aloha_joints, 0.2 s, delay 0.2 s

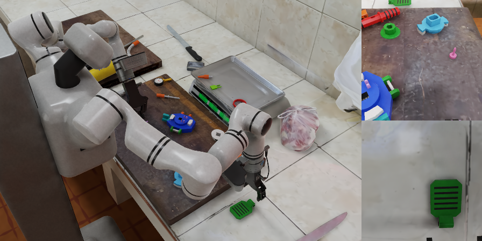R joints 23 65 -100 -84 -108 -86 17, 353 -396 82, 18 1 -98, 2 100 1, 59. L joints -22 -87 106 108 94 80 -129, 239 65 95, -3 -64 -77, -100 3 1, 5. Camera -221 -833 1010, 42 60 -68, 82 -58 0
[-0.392, -1.513, 1.843, 1.886, 1.647, 1.394, -2.254, 0.08, 0.400, 1.131, -1.737, -1.470, -1.890, -1.494, 0.292, 0.95]

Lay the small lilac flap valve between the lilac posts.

[-0.344, -1.574, 1.835, 1.969, 1.858, 1.273, -2.539, 0.00, 0.400, 1.131, -1.737, -1.470, -1.890, -1.494, 0.292, 0.96]
